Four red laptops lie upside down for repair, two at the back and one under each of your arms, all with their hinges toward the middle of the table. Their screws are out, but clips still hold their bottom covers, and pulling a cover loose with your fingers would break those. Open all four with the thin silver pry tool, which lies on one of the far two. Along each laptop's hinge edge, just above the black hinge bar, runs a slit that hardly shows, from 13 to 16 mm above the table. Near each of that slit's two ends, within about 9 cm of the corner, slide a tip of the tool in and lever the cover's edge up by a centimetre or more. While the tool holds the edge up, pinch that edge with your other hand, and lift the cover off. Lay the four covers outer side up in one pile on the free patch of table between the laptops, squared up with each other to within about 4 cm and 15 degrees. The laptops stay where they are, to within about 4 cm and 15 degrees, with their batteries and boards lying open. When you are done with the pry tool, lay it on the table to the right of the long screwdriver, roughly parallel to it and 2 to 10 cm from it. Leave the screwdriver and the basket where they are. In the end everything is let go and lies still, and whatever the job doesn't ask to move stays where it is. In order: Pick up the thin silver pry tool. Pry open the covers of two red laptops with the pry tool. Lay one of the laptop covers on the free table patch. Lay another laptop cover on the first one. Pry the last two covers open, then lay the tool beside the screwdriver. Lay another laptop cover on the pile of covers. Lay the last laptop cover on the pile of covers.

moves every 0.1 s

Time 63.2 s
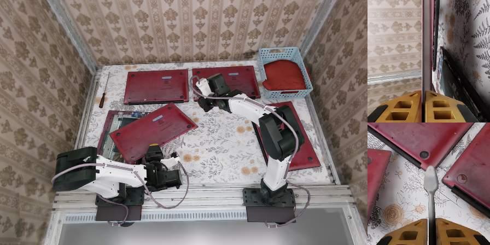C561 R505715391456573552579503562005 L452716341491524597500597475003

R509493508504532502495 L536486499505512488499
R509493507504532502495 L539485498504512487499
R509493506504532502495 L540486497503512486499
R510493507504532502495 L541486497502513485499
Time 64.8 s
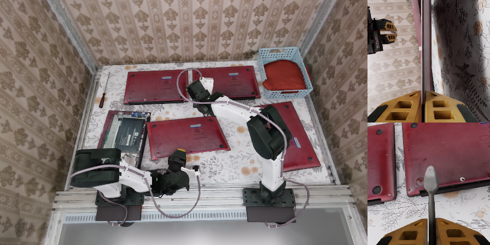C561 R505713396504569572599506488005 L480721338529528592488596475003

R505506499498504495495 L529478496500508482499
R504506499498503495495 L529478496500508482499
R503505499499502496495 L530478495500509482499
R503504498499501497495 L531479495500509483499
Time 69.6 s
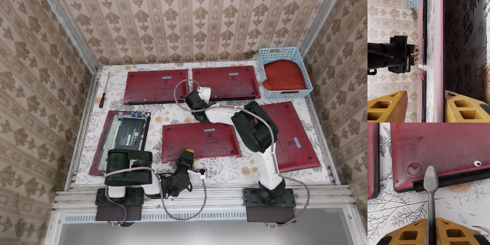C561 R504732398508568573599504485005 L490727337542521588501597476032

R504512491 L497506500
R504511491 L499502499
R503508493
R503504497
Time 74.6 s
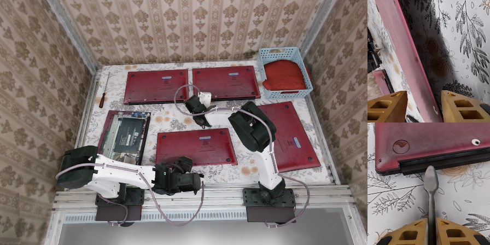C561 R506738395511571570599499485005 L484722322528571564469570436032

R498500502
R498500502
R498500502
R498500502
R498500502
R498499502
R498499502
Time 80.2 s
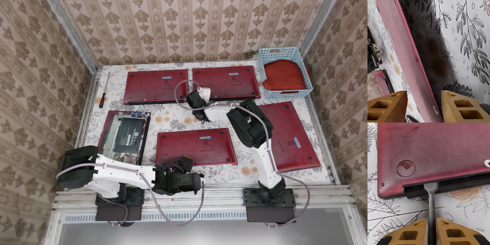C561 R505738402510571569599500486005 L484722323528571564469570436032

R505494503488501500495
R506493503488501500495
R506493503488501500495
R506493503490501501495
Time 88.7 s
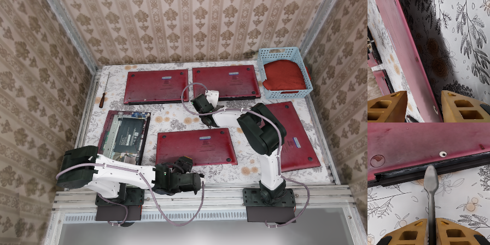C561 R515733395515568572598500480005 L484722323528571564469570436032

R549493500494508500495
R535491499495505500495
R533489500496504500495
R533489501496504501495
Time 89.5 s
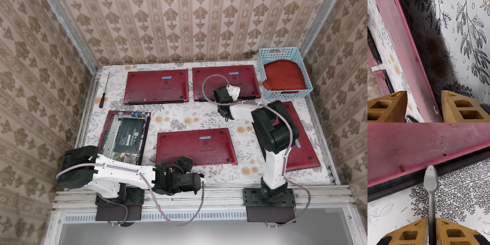C561 R538733399525573564594497467005 L484722323528571564469570436032

R528489500497503501495
R529487501498503501495
R519487499
R513489498498501501495
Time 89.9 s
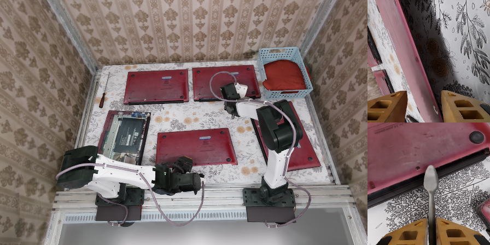C561 R546733400527574562593496463005 L484722323528571564469570436032

R511492497
R513492498498501501495
R514492498
R513492498498502500495
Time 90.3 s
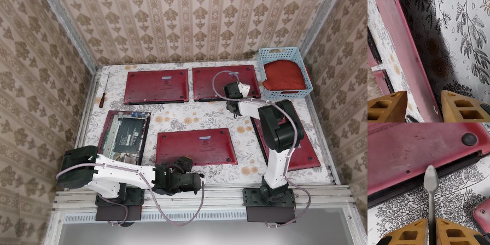C561 R549733401528574561592496462005 L484722323528571564469570436032

R509492498
R507495497
R506497498
R506498498
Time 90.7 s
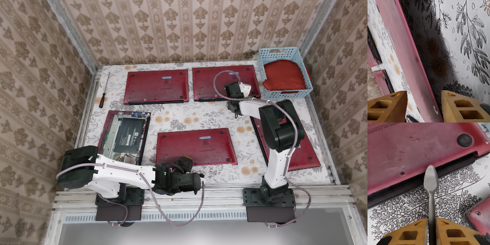C561 R550733401529575560592495462005 L484722323528571564469570436032

R505498498
R504498498
R503497498
R503497498
R503497498
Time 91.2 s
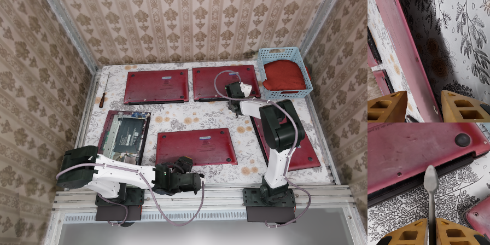C561 R551734401529575559592495461005 L484722323528571564469570436032

R502497498
R501497498
R500496499
R500496499
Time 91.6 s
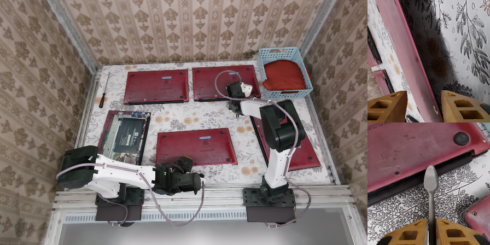C561 R551734400529576559592495461005 L484722323528571564469570436032

R500496499
R500497500
hold
hold
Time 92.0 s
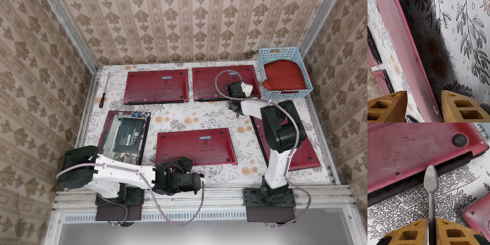C561 R551733400528576559592495461005 L484722323528571564469570436032

hold
R500502500
R500503500
R500506500499500500495
R500509499
R500510499498500500495
R501513498497500499495
R501515498496500499495
R501516498496500499495
R501516498496500499495
R501516498496500499495
R501516498496500499495
R501516498496500499495
R501513499497500499495
R500507500
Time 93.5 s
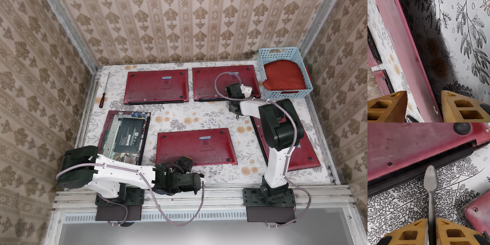C561 R552737399529577556592493462005 L484722323528571564469570436032

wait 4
R500502501
R500504500499500500495
R501504503
R502504506
R502504506
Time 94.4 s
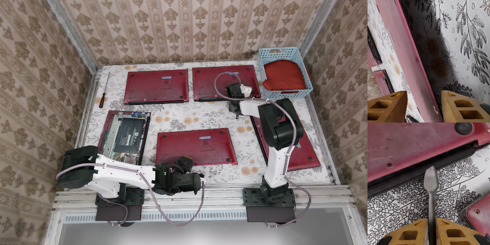C561 R552737400530577556592493462005 L484722323528571564469570436032

R503502506
R503501505500500501495
R502499505
R501498504
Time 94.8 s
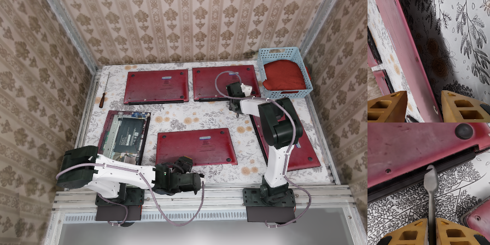C561 R552737401529577556592493462005 L484722323528571564469570436032

R501498503
R501498503
R500498502
R500498502
R500498502
R500498502
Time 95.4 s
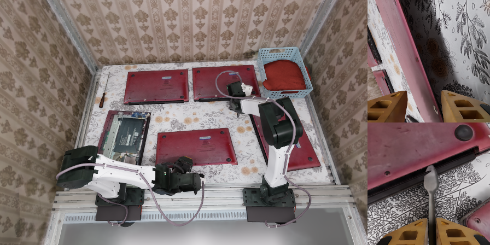C561 R553737401529578556592493462005 L484722323528571564469570436032

R500498502
R499498501
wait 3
R499498501502500500495
R499497501
R500497502
R500497504
R502497507
R504497511
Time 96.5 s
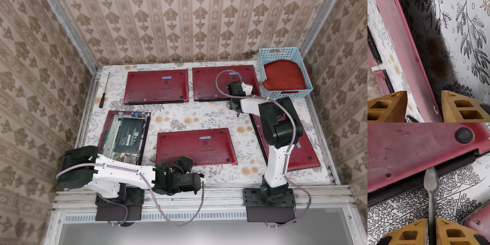C561 R553737402529578556592493462005 L484722323528571564469570436032

R505498513
R506501513
R505502511
R504502510
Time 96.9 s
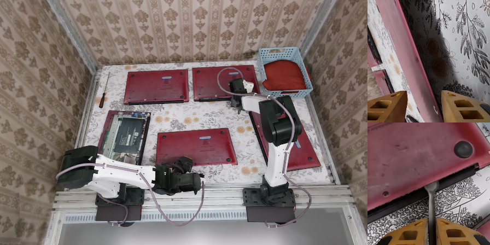C561 R555737406529577556592493461005 L484722323528571564469570436032

R502501507 L505499513502500499509
R501501505500500500495 L511499526504500497509
R500500504 L517498537507500496505
R500500503 L520498543508500495500
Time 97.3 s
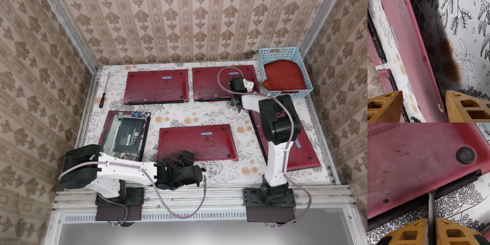C561 R555737407529577556592493461005 L487722330528568567472573438041

L522499542509501494500
R501500500 L523497542509502493500
R501499500499499499495 L524497542509502493500
R501498500 L524497542509503493500
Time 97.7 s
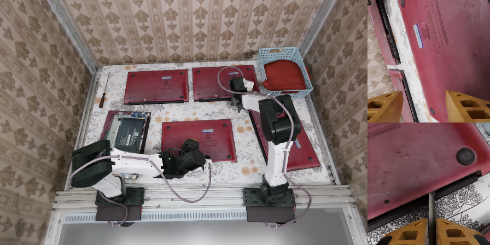C561 R555737407529577556592493461005 L492722343529561574477579444041

R501496500 L525497542509503493500
R501495500500499500495 L528494542509504492500
R501493501 L531490542509504490500
R501491501501498501495 L534486544509504489500
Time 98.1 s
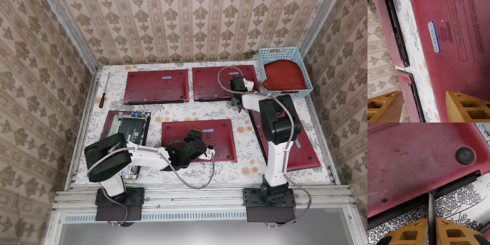C561 R555737407529578555592492462005 L496724356529554579479584450041

R501489502 L535484544510504488500
R500487502502497501495 L534484544510504488500
R501486502502496501495 L532486544510504489500
R501484502502495502495 L531486544510504489500
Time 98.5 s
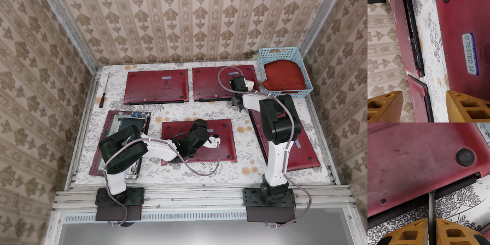C561 R556737407528578555593491465005 L503724370532546583485589457041

R501482501503495503495 L530486545510504489500
R502481501503494503495 L530486545511505489500
R501480500503493503495 L529486545511505489500
R501479500504492502495 L528486544511504490500
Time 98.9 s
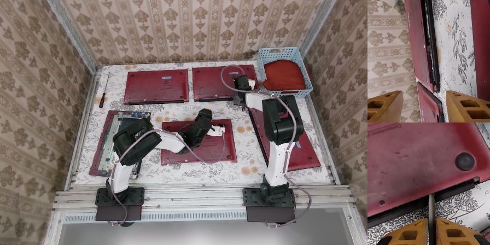C561 R557736407524580556595493469005 L509723384534537587490593465041

R501479499504492502495 L528488543510504490500
R501480498504491502495 L528490543510504491500
R501481499505492503495 L524493539508505492500
R502481499505492503495 L521497536506505494500
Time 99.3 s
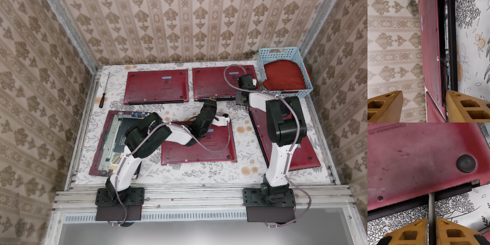C561 R558734406518581556597494477005 L516723397534528590496596471041

R501480500506493502495 L518499531505505495500
R500479502506493502495 L518500527504505496500
R499479503507494502495 L515502521503505497500
R499479503507494502495 L513503518502505497500
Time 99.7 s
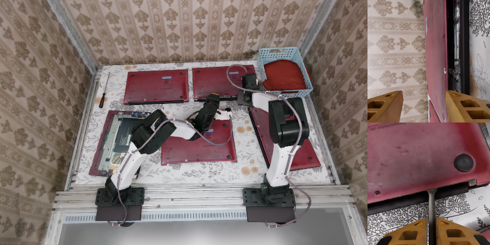C561 R559733406514582556598495482005 L520724405535525590498597474041

R499479503507494502495 L511504516502504498500
R499479503507494502495 L510505514501504498500
R499479503507495502495 L508506512501504499500
R499480503507496502495 L507507511501504499500
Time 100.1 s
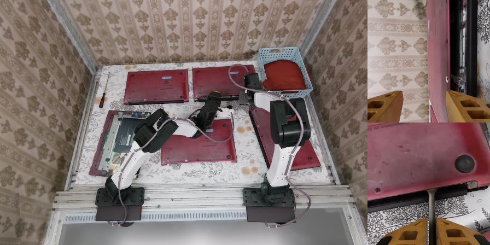C561 R560732406511582557599496486005 L522724408536523590499597475041

R498480503507496502495 L506507511500504500500
R499479503507495503495 L505507509500504500500
R500478503507494503495 L504506507500504500500
R499478503507495503495 L503506505500504500500
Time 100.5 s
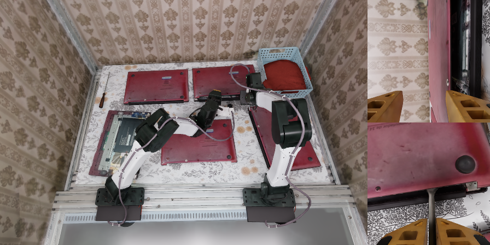C561 R561731406508582557599498490005 L523725410536523590499597476041

R498479503507496502495 L503507504500504500500
R497481502507497501495 L503507504500504500500
R497481502507498501495 L503507504500504500500
R497481502507498501495 L502505503500503500500
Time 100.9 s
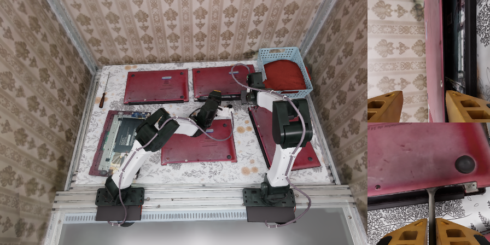C561 R561731406507582557600498491005 L523727410537524590498597475041

R497482502507499502495 L502500502
R497483503507499502495 L503496501
R498488505505499501495 L503495500
R499495504503500500495 L501496500
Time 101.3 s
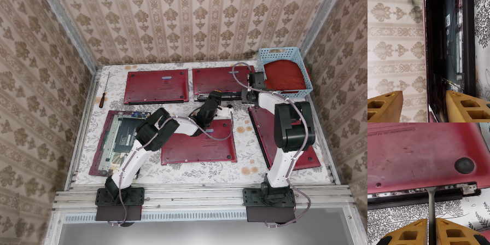C561 R561727405505579561600499492005 L523727411539524589497597475041

R500499503 L500498500
R500499503 L500498500
hold
hold
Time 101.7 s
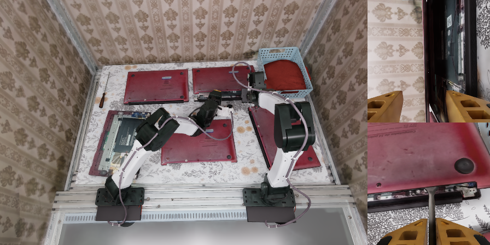C561 R561726406505578562600500492005 L523727411539523589498597475041

hold
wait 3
L500501501500501499500
L500501503500503499500
L500502505500504499500
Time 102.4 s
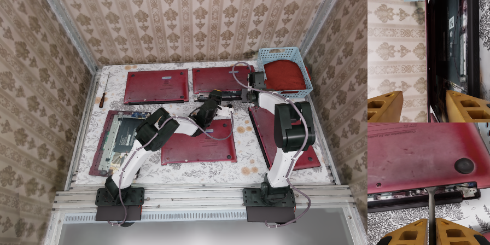C561 R561726406505578562600500492005 L524726411540522589499597476041

L500504508500506498500
L501505510500506499500
L504505510501506499500
L507502511501505499500
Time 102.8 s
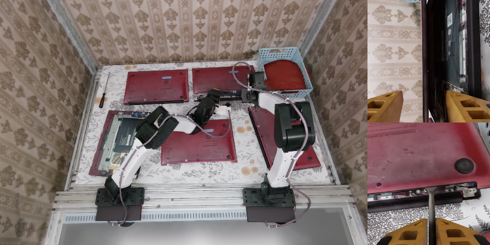C561 R561726406505578562600500492005 L523728415544522587499597476041

L510500511501504499500
L510500511501503499500
L509502512
L507506512
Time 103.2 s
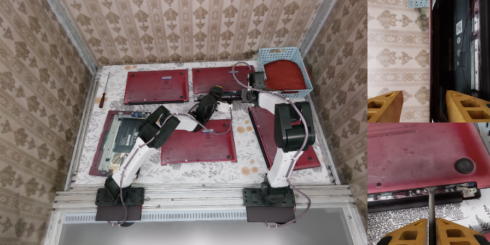C561 R561726406505578562600500492005 L527727418546518587501598479041

L506508513
L506511512497501503500
L506513512496501503500
L505514510496501504500
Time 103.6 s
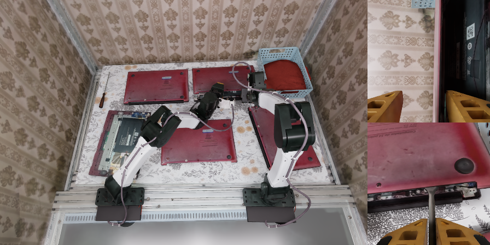C561 R561726406505578562600500492005 L529726423547516587503598480041

L504515508496501504500
L501515505496501504500
L500514503496501504500
L499512501496501504500
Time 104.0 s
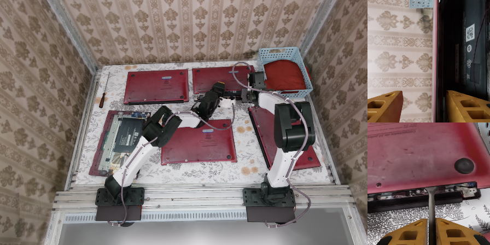C561 R561726406505578562600500492005 L530727424547517587502598479041

L499511501496501503500
L499510501497501503460
L499509501497501503460
R499502499 L499509501497501503483
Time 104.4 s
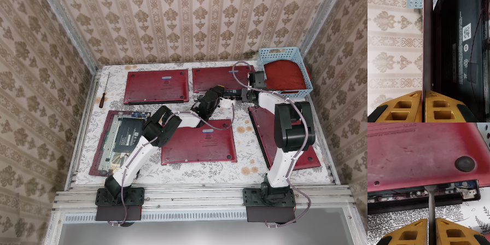C561 R561726407505578563600500492005 L530728424547519586501598478003

R500503498 L499507500498500502500
R500503498 L499507499
R500503498 L499507499
R500503498 L499504499
R500503498 L499502499
R500503498 L499497499500500502499
R500503498 L499492499502500502499
R500502498 L499487499504500502499
